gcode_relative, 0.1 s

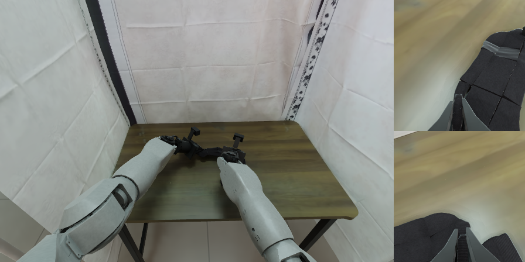R 815 -115 35, 78 -28 -56, -39 -92 -9, 9. L 842 52 32, 43 -70 -57, -82 -57 8, 9. Base. Camera 155 58 720, 77 1 -64, 1 -100 -1

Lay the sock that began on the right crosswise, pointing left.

T1 G91 G1 X-0.2 Y0.3 Z-0.8 A0.0 B0.2 C0.1 S0.0
T2 G91 G1 X-1.3 Y0.8 Z-3.1 A0.2 B0.2 C-0.1 S0.0
